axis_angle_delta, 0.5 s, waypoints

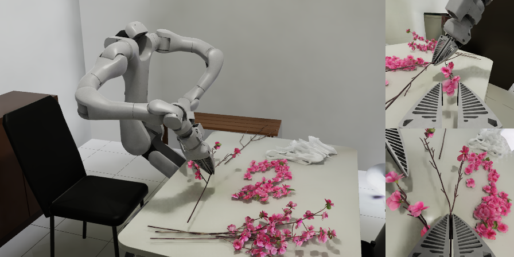R 469 -275 84, 31 44 -84, 95 -5 32, 5. L 349 -184 100, 44 -80 -40, -85 -52 12, 35. Camera 908 -1736 831, -32 88 -34, 94 34 0

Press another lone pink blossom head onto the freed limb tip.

right position: -0.1 0.1 -0.3; rotation: -0.01 -0.69 0.72 0.2; gripper: 0.3
left position: -1.0 2.3 1.3; rotation: 0.74 -0.05 0.67 0.3; gripper: 3.6
